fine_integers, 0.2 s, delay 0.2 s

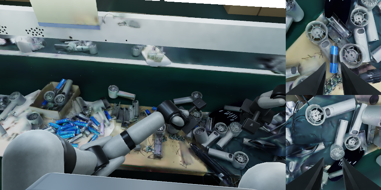R 411 -379 167, 1 0 -100, 56 83 0, 33. L 448 -183 87, 36 -52 -77, -81 -58 1, 26. Camera -24 10 758, 68 3 -73, 8 -100 3
41121,-37944,16664,9090,29993,44,3323,44788,-18270,8740,23939,-12202,8516,2635

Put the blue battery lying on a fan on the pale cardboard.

41115,-37950,16644,9107,29987,36,3562,44908,-18098,6611,23733,-12513,8657,2671
